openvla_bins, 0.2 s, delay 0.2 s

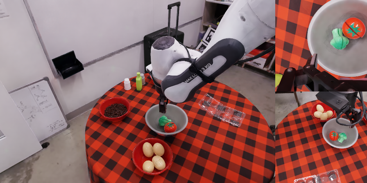R 122 58 825, 13 61 78, -26 78 -56, 82. Camera 718, -5 -78 -62

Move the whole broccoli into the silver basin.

128 128 128 128 128 128 254
